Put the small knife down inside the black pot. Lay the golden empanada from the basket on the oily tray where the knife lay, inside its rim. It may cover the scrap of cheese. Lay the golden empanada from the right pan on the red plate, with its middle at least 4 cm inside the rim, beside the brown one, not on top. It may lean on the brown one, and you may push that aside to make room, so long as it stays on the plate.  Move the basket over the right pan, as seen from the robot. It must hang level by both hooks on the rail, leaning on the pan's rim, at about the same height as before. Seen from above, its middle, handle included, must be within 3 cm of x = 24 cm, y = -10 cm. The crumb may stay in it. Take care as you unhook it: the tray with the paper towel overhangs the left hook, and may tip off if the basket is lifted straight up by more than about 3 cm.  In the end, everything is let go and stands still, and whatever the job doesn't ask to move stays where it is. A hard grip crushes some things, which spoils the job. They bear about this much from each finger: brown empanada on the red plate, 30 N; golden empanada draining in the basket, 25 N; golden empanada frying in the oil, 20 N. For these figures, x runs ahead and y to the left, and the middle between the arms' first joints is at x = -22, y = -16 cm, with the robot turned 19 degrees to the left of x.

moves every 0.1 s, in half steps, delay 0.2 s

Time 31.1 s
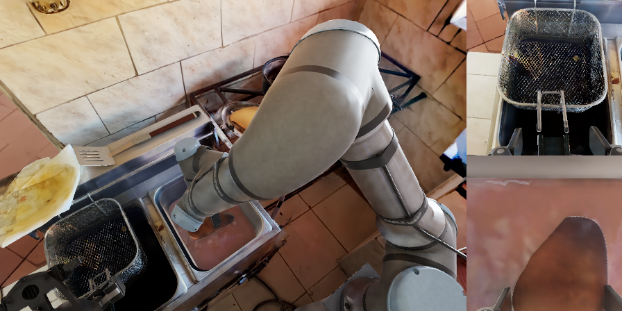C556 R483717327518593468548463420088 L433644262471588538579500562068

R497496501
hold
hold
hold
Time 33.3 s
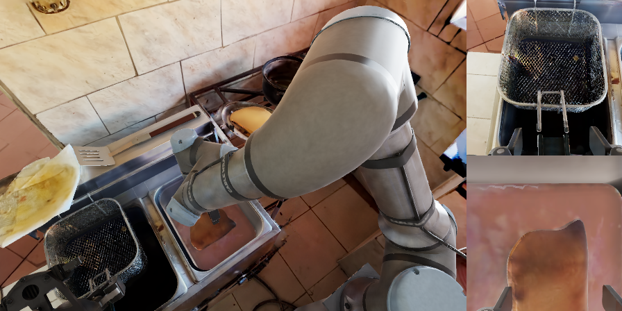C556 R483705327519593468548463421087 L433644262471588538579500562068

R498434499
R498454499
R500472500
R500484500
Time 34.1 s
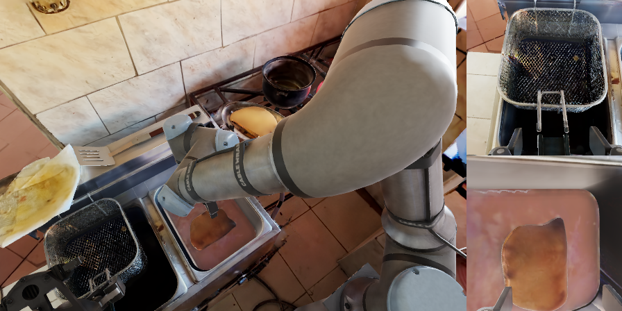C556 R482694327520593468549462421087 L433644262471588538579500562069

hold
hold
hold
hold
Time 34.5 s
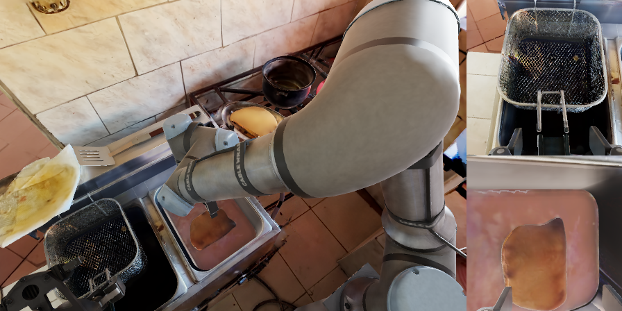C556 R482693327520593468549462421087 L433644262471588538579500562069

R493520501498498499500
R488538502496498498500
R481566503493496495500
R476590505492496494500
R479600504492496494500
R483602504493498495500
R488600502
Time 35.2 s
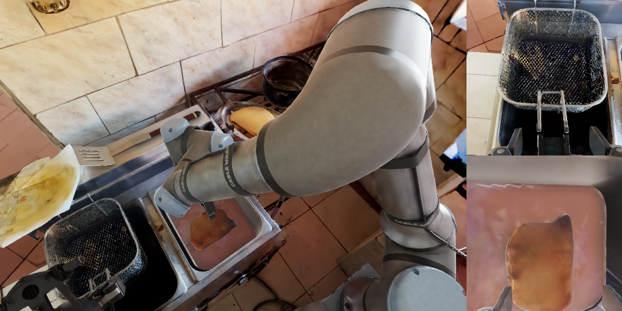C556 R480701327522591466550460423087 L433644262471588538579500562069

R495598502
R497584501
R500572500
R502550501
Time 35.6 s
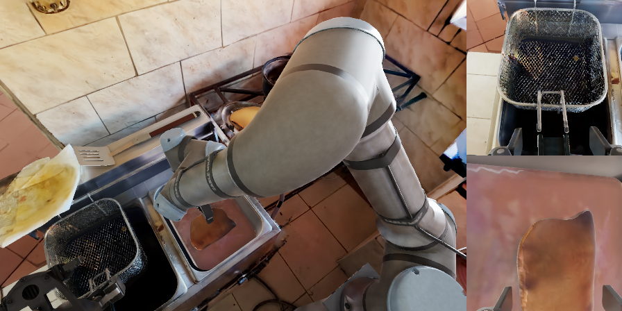C556 R478711327523591465550458424087 L433644262471588538579500562069

R502534501
R510518487494500498500
R517508475492500494500
R522504468488488493500
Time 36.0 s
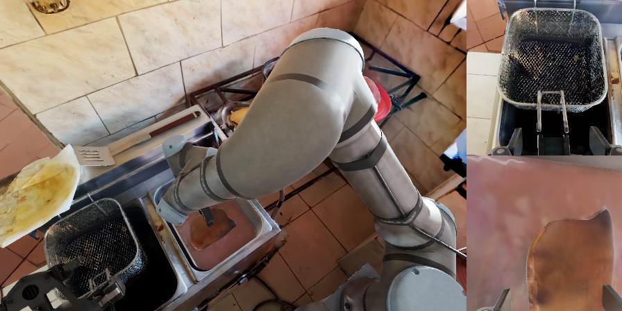C556 R478717328523591465550458424087 L433644262471588538579500562069

R526502465485476489500
R528502464486462487500
R528504464486454487500
R531504463488464488500
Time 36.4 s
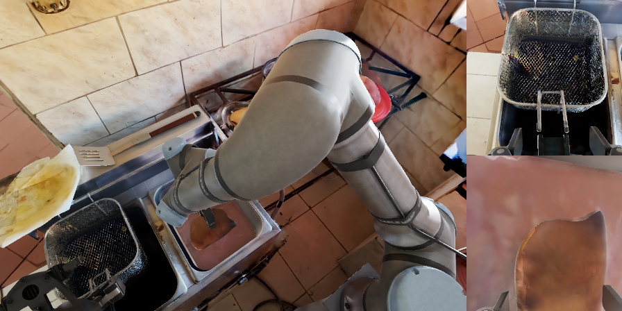C556 R480718324527588462552453428087 L433644262471588538579500562069

R536504463490478489500
R538506462488498488500
R542506459486514487500
R542504457486520487500
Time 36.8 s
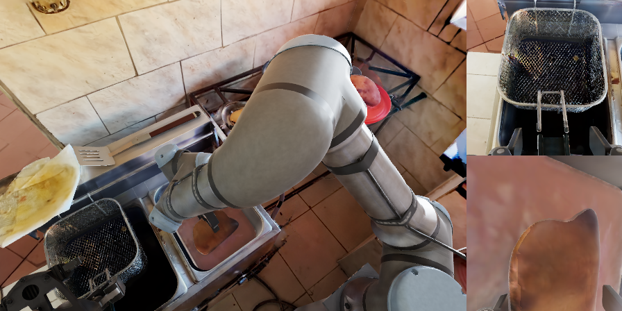C556 R484717320537585462559447440087 L433644262471588538579500562069

R542502457486522487500
R539494460486522487500
R534488462487520490500
R530480465489520491500
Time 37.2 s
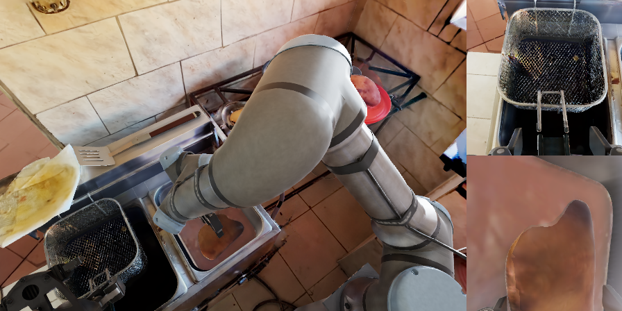C556 R488717315538580454552441439087 L433644262471588538579500562069

R528474466492518494500
R523468471495514496500
R521466472497510497500
R520464474499506497500
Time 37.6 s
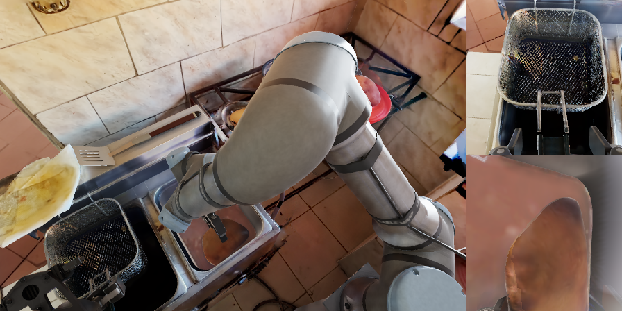C556 R491715311537577449546437438087 L433644262471588538579500562069

R520464474
R518482473498502499481
R518498473498502499481
R517516475498500499470
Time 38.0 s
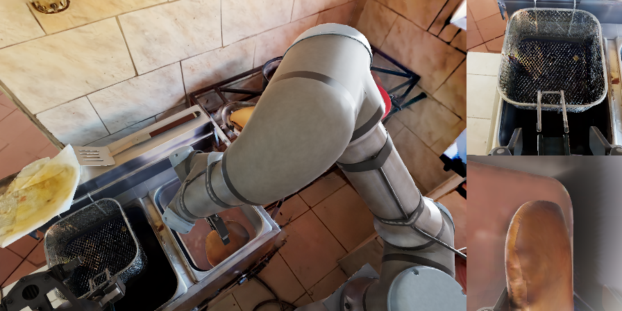C556 R494711308536577447543436437087 L433644262471588538579500562069

R517530477500500500470
R517534477500500500483
R518538477500500500487
R517530481
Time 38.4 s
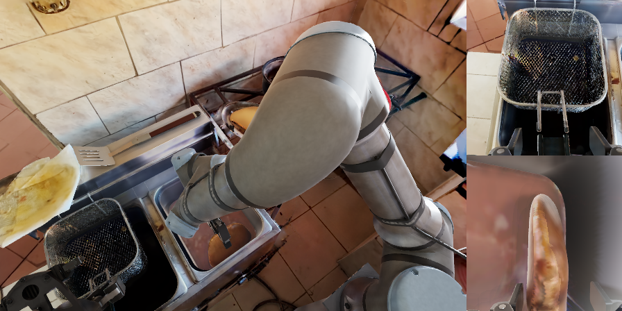C556 R495712306536577447543436437063 L433644262471588538579500562069

R512522488
R508514491
R507510494
R504506495
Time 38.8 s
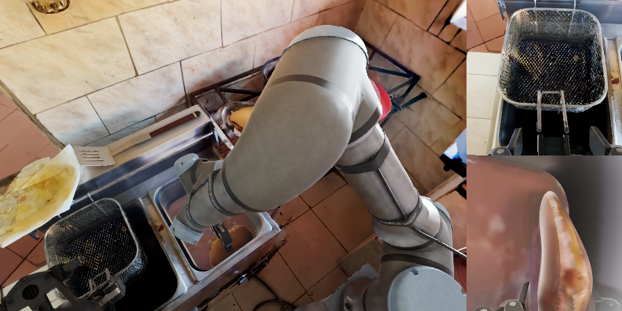C556 R497715304536577447544436437055 L433644262471588538579500562069

R503504497
R503504497
R503502499
hold
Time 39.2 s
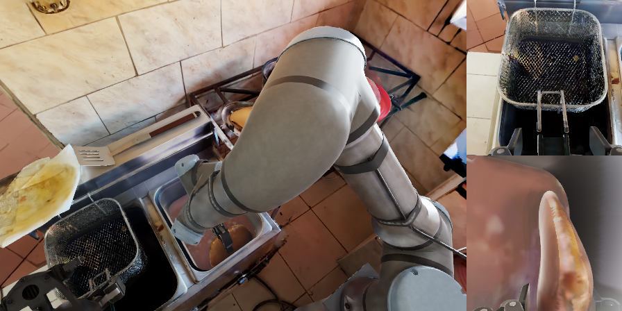C556 R497716303536577447543436437055 L433644262471588538579500562069

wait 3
R505500504 L501516498
R511500509 L502534494
R510500511500500500494 L502552494
R506500511500500500494 L505564493
R502502512500500500487 L502566496
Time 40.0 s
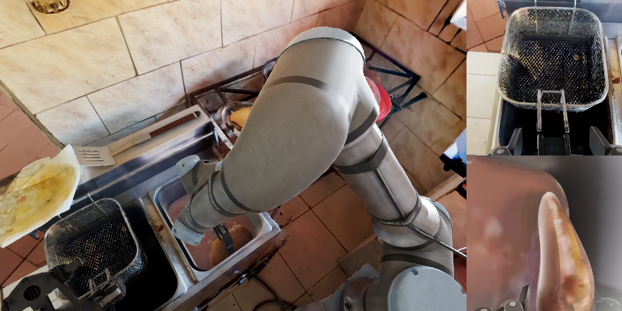C556 R498716303536576447543435437055 L433646261471588538579500562069

R497502512500500500487 L501566498
R496502509500500500493 L500558500
R497502507500500500493 L499552502
R498500506 L499536502500500500460
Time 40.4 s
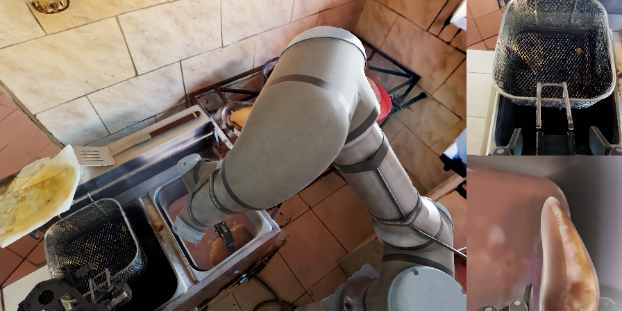C556 R498716304536576446543435437047 L433653261471588538579500562069

R498500504 L500524500500500500460
L500512500500500500460
L500506500
L500502500500500500460
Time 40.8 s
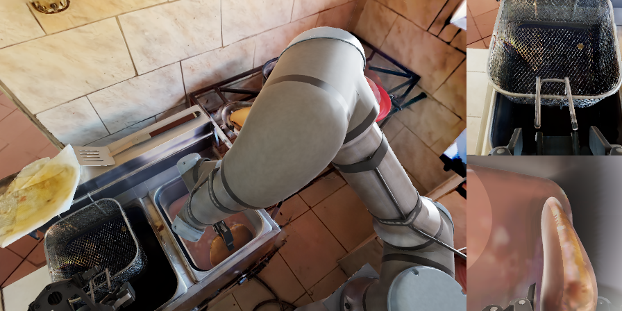C556 R498716305536576446543435437043 L433658261471588538579500562058

L500502500500500500460
L500500500500500500460
L500500500500500500460
L500500500500500500460
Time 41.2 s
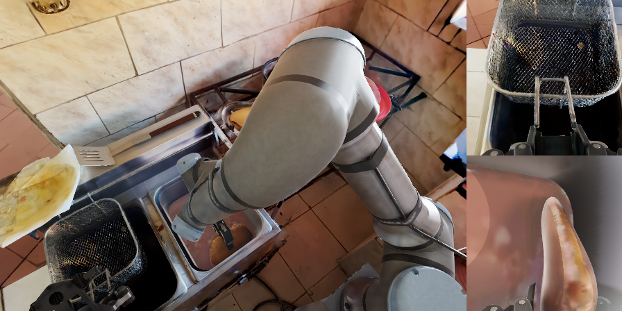C556 R498716305536576446543435437043 L433659261471588538579500562040

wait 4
R495486507
R490470513
R484454521 L499492502502500501490
R479440528 L499486502504500502490
R478428532 L498480504505500504490
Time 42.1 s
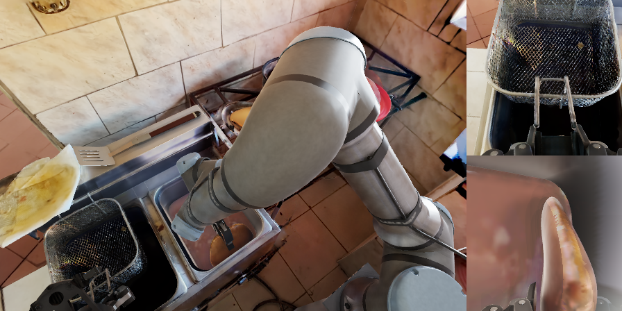C556 R498715306537576446543435437043 L433659261471588538579500562040

R478420532 L498474504505500504490
R477400534 L498478504
R476382535 L498484504
R478366536 L497488503
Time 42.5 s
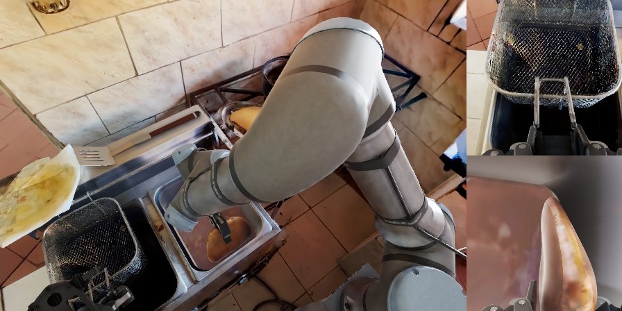C556 R496708309537576446543435437043 L433657261470587539579499562040

R480354535 L497492503
R488342534 L497494503
R495332533 L497494503
R505330528 L497494503
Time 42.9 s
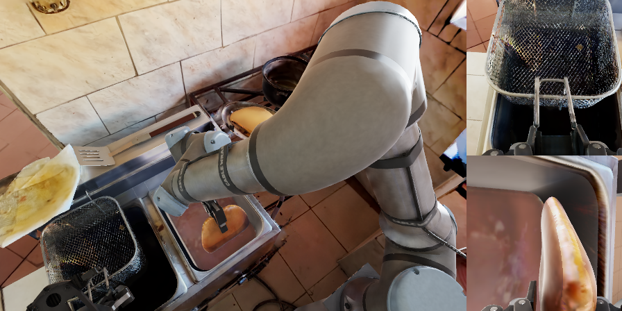C556 R493693313537576446543435437043 L433656261470587539579500562040

R511332524 L499494502
R515348520 L499496502
R517366516 L499496502
R515394511
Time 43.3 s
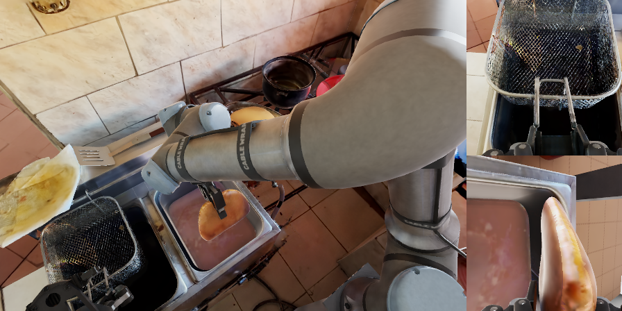C556 R493673316537576446543435437043 L433656261469587539579500562040

R511418509
R508446506
R505466504
R503480503
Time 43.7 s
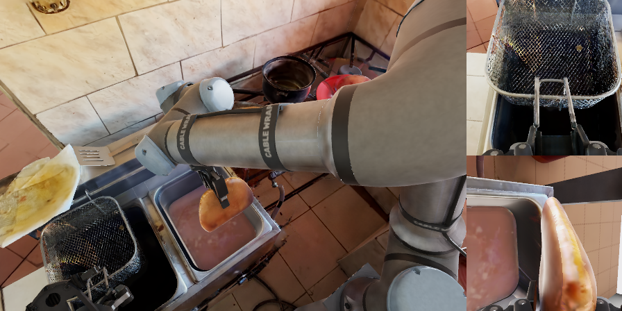C556 R495660318537576446543435437043 L433656261469587540579500562040

R501488503
R499492502
R499494502
hold
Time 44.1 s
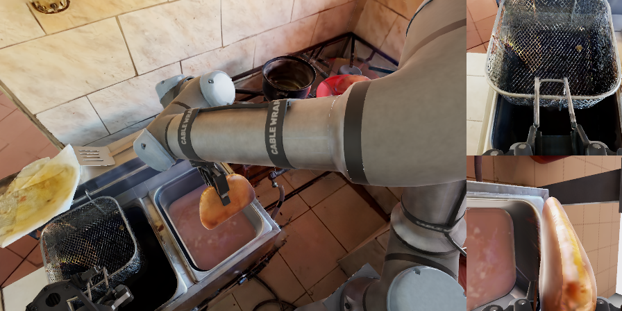C556 R495657318536576446543435437043 L433656261469587540579500562040

hold
hold
hold
hold
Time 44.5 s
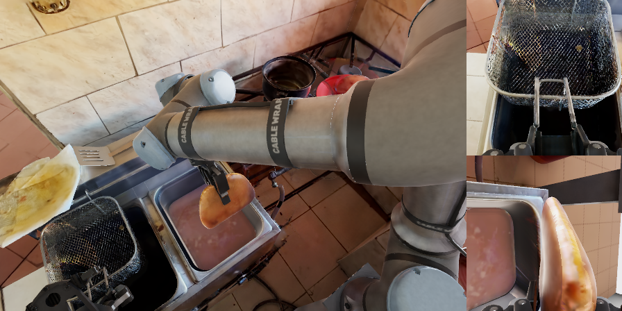C556 R495656318536576446543435437043 L433656261469587540579500562040

R516496509502492501500 L496490500
R531488518501482503500 L494480498503502499490
R563474536503464503500 L506478492
R589462551504450506500 L520480485
R620448571507432509500 L537488479
R644436586509418510500 L550494476
R662430598508410512500 L566498474
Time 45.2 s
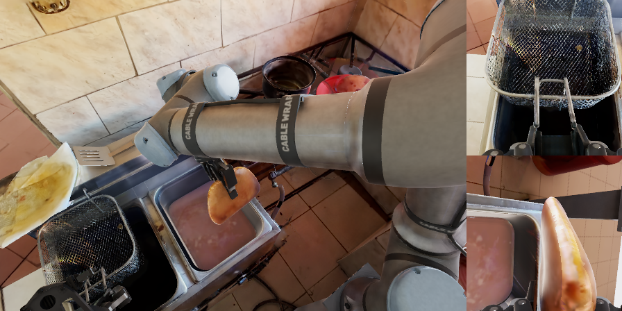C556 R501654322541578452552437442043 L434653261469586541579499561040

R672428607510404513500 L576500474
R677432614507402509500 L585496480
R678436618505400509500 L590492484
R678440623504398506500 L591480502
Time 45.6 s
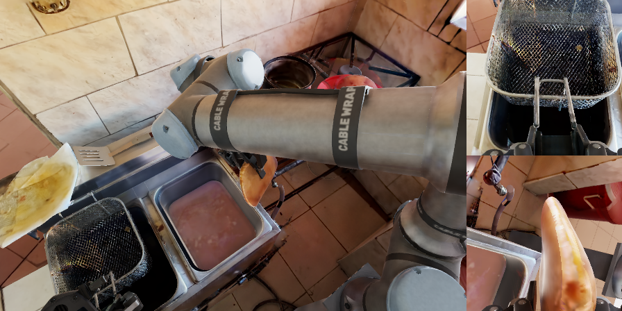C556 R520646334551582472573442463043 L441652258470586541579499561040

R677444624502398505500 L589470517
R677452629501400503500 L591466541
R677458631501402503500 L595468558
R675466634499406502500 L609476580
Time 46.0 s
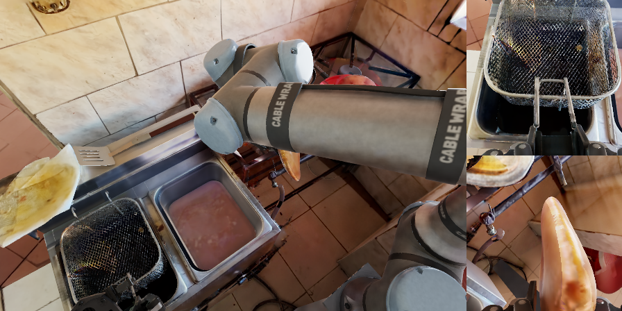C556 R541638348554584496584446496043 L451650258470586541579499561040

R673474638499410502500 L624484597
R672482642500418500500 L635492611
R671488644501424498500 L646498620
R670496645503432499500 L646502620
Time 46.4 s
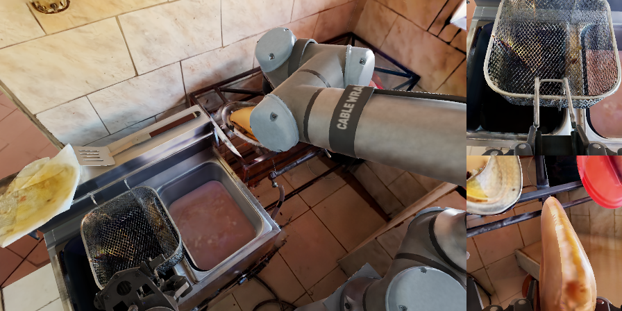C556 R562634365549585517580448529043 L464647267470586541579499561040

R670502647503438497500 L645504619
R669508649503442497500 L630508608
R666514650502446496500 L616512600
R665518652501446498500 L598516590
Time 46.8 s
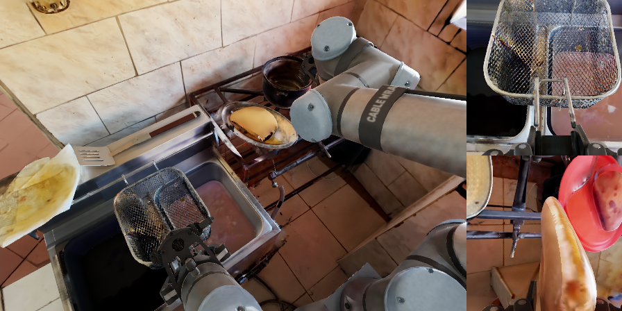C556 R582633383541585531568448551043 L481646281470586541579498561040

R663520653501448498500 L584520584
R658526653501446498500 L566520570
R653534651501446498500 L550518556
R632548638501450498500 L534514538
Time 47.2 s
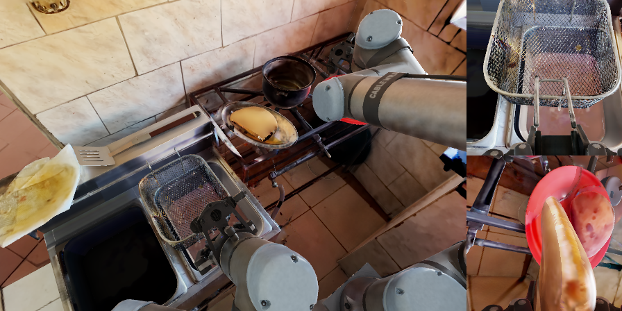C556 R601635401534585540555448565043 L493648293470586541579498561040

R614562625503456499500 L520510524
R579584604503468499500 L510506513
R552602586503480499500 L504504506
R519616563501488498500
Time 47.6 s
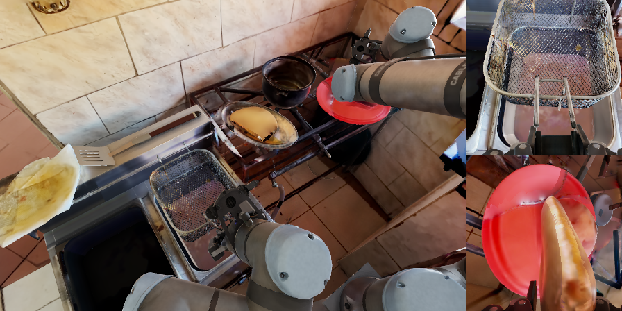C556 R617640418525585546540447575043 L498649298470586541579498561040

R496626544
R483620530
R478612521
R479596513
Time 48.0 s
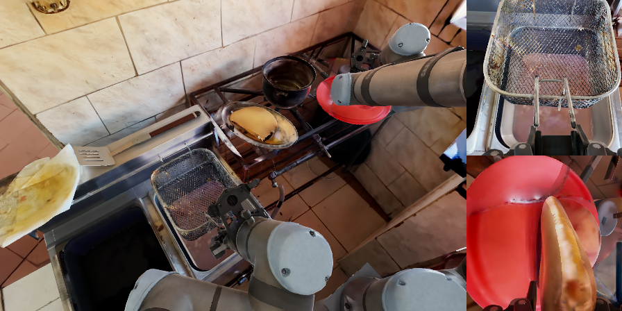C556 R621653427522584549535447577043 L498650299470586541579499561040

R482584507
R491570507
R496560509
R503546514
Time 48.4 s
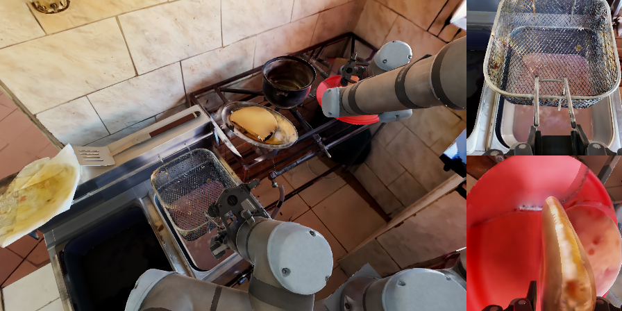C556 R619664429522584549534446577043 L498650299470586541579499561040

R507536520
R506526516494500504518
R504524511489500506518
R495520491489500506524
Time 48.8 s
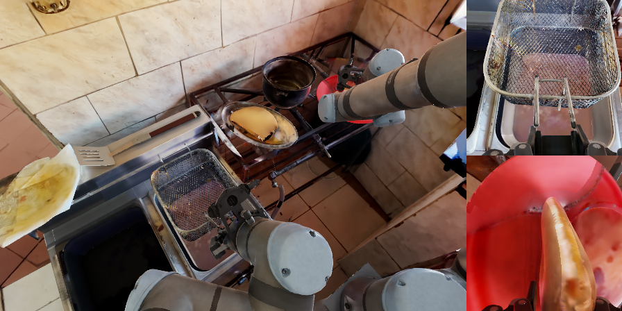C556 R619670430522585549534447577043 L498650299470586541579499561040

R489518476489500504524
R481512459495500502509
R477506447497500501505
R470496437
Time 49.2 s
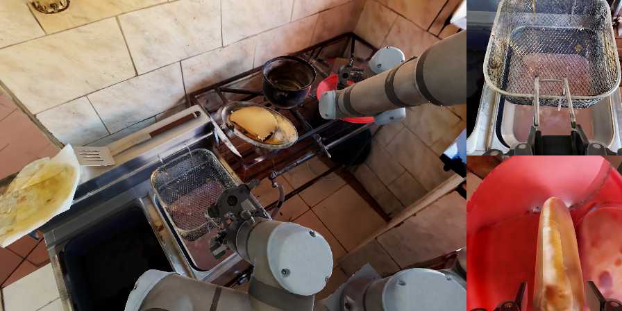C556 R619672430520587545535451580066 L498650299470586541579499561040

R468488432
R469470435
R472454438
R478434451
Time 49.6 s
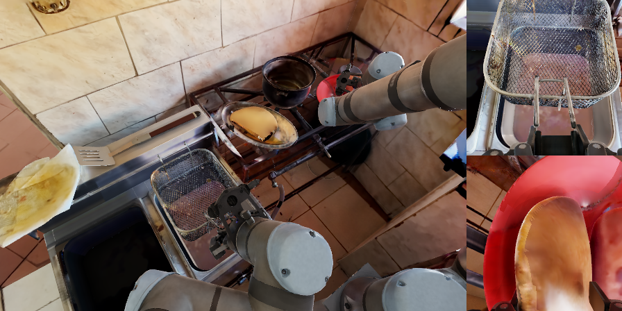C556 R616672423520587545535451580066 L498650299470586541579499561040

R484420462
R491400481
R498384495
R503382503
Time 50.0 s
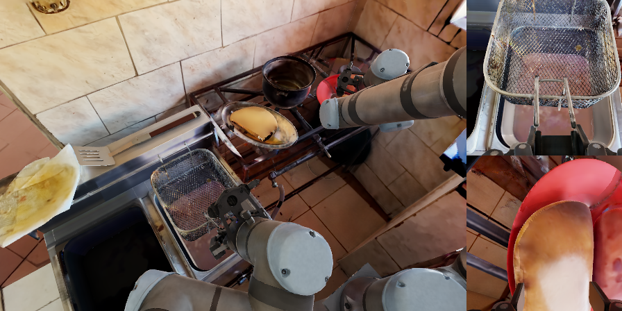C556 R613664417520587545535451580066 L498650299470586541579499561040

R504384511
R505404509
R503424508
R502450505
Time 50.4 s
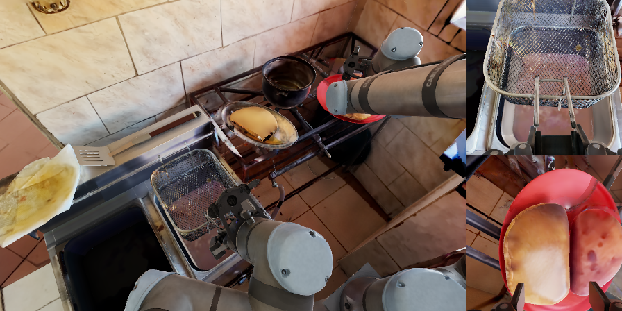C556 R613650417520587545535451580066 L498650299470586541579499561040

R501470503
R501484503
R500492500
hold
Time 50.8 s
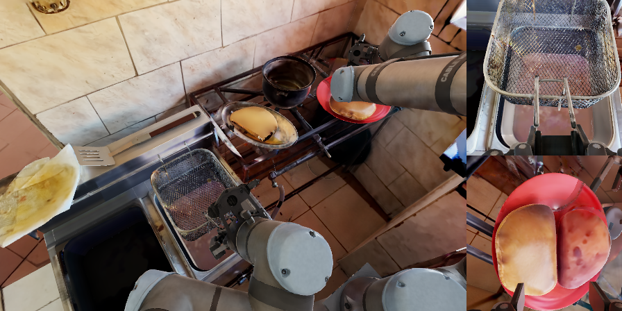C556 R613643418520587545535451580066 L498650299470586541579499561040

hold
hold
hold
hold
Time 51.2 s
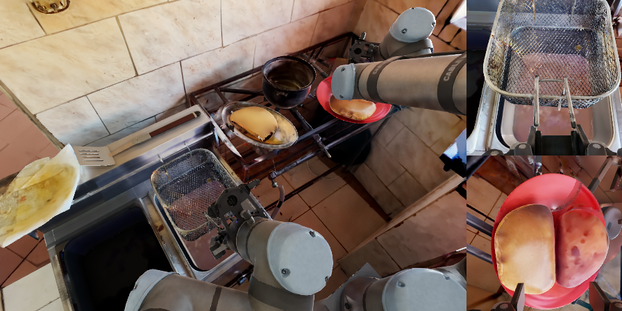C556 R613642418520587545535451580066 L498650299470586541579499561040

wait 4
L493508512
L484514526498500499490
L480522531
L479530533497500497490
L483536523
L489540515
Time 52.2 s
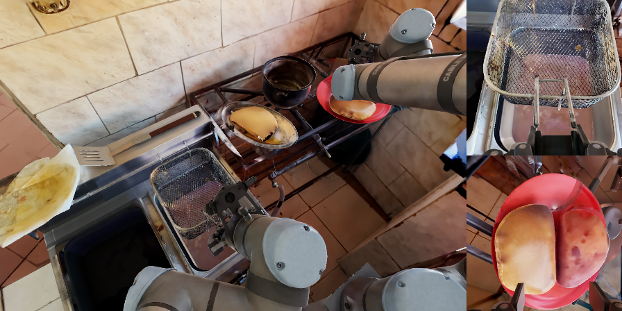C556 R613642418520587545535451580066 L497651301470586540579499561040

L494538508
L497536503
L498534499501500503490
L501532498503500503490
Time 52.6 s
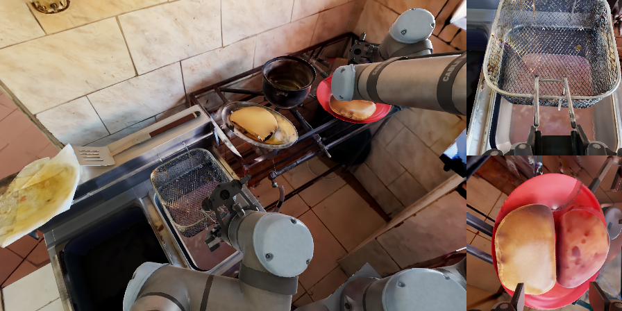C556 R613643418520587545535451580066 L496655303471587540579498561040

L501532498505500504490
L501530498507500505490
L501524498505500504490
L498516499
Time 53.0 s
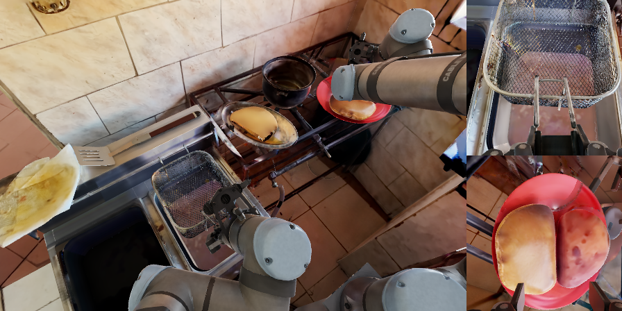C556 R613643418520587545535451580066 L496659303470586541579498561040

L498510499503500503530
L499506497502500501530
L499504497502500501530
L499502497500500500530
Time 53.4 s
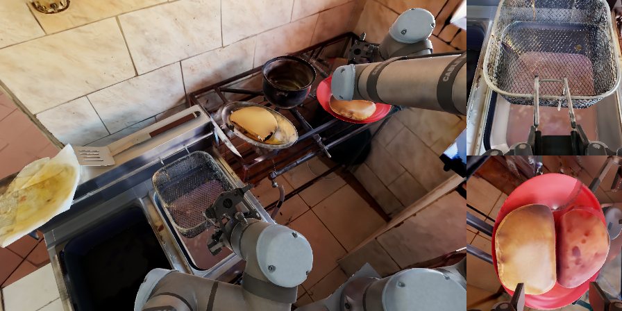C556 R613643418520587545535451580066 L496661303469585543579498561040

L499502497500500500528
L499502497500500500512
hold
hold
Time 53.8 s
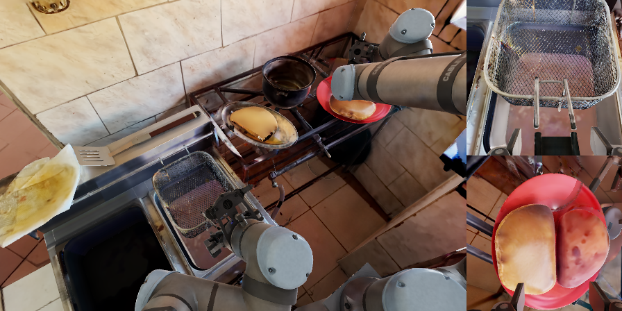C556 R613643418520587545535451580066 L496661303469585543579498561070

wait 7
L504482495
L507464488
L512440481
L516424479
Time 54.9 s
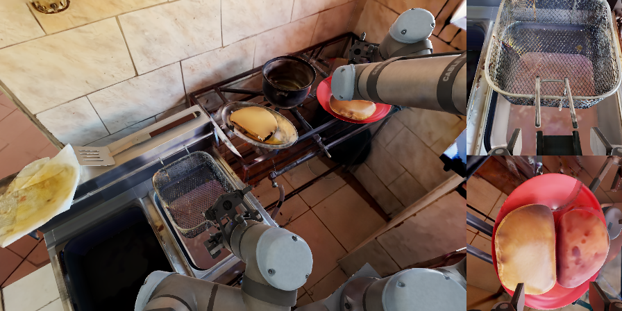C556 R613643418520587545535451580066 L496661303469585543579498561070

L519404476
L520388474
L519384476
L517382475
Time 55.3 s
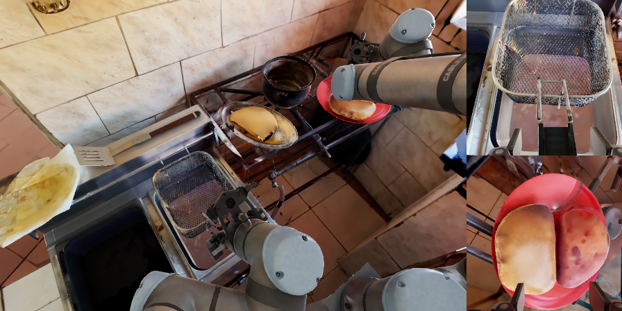C556 R613643418520587545535451580066 L497653301469585543579498561070

L513400480
L512416483
L507442490
L505464493
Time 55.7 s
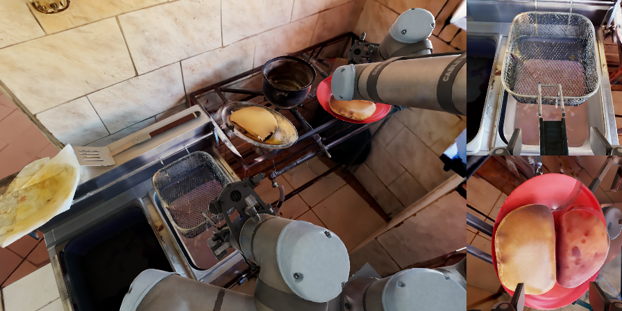C556 R613643418520587545535451580066 L499640298469585543579498561070

L502480496
L501488498
L501494498
L500496500
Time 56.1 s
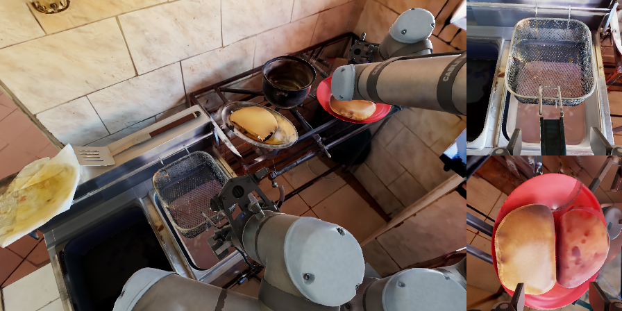C556 R613642418520587545535451580066 L500635297469585543579498561070

hold
hold
hold
hold
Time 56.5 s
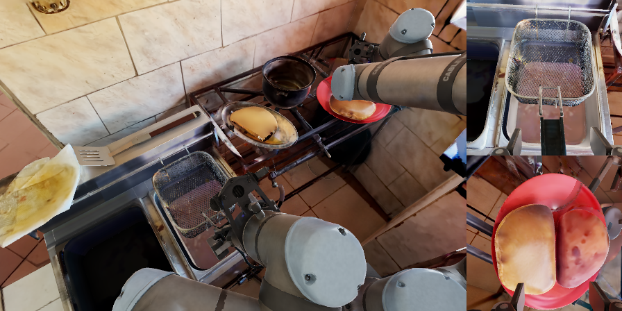C556 R613642418520587545535451580066 L500634297469585543579498561070

hold
hold
hold
hold
